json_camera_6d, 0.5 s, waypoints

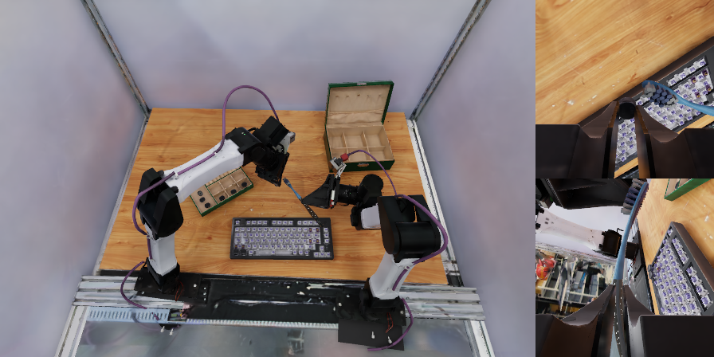R 116 63 894, -98 -16 11, 7 21 98, 9. L 29 7 924, 41 25 88, 82 30 -48, 14. Camera 954, -3 -51 -86
{"right": {"position": [0.116, 0.063, 0.894], "rotation": [0.178, -0.965, 0.191, 0.072, 0.206, 0.976], "gripper": 0.009}, "left": {"position": [0.029, 0.007, 0.924], "rotation": [0.386, -0.919, 0.081, 0.825, 0.305, -0.476], "gripper": 0.014}}

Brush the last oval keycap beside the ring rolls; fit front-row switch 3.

{"right": {"position": [0.114, 0.065, 0.894], "rotation": [0.179, -0.966, 0.189, 0.075, 0.205, 0.976], "gripper": 0.000}, "left": {"position": [0.053, -0.006, 0.882], "rotation": [0.454, -0.888, -0.070, 0.701, 0.405, -0.587], "gripper": 0.000}}
